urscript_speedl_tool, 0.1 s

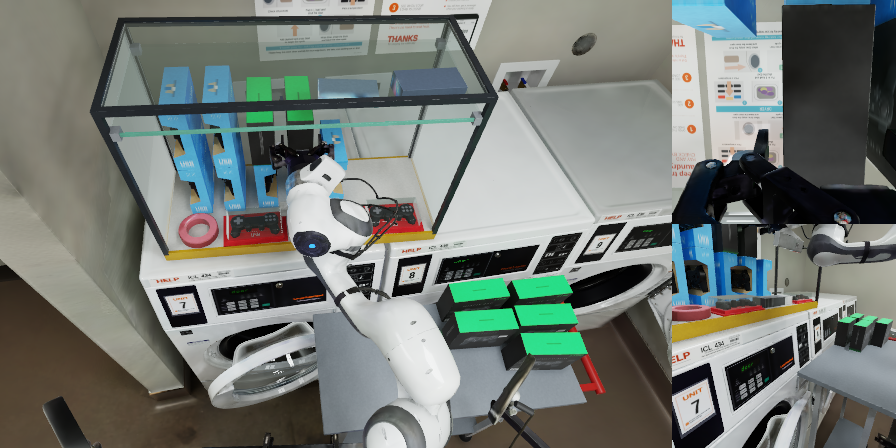R -38 710 761, -11 14 98, -99 -1 -11, 85. Camera 1028, 5 81 58, 100 -7 0

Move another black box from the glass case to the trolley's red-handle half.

speedl(in_tool([-0.002, 0.000, 0.033, 0.00, 0.00, 0.00]), a=5)
rq_move(9)
